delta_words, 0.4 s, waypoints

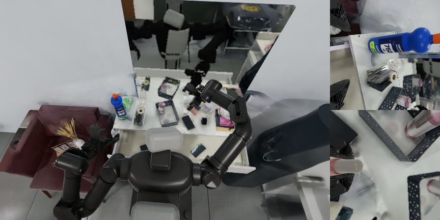R 191 1074 729, -31 94 17, 48 0 87, 27. L -333 1001 492, 26 56 79, 95 0 -32, 92. Camera 1129, 1 84 55, 100 -1 0

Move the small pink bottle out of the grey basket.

R left 4 down 11 away 1 tipaway 0 close 11
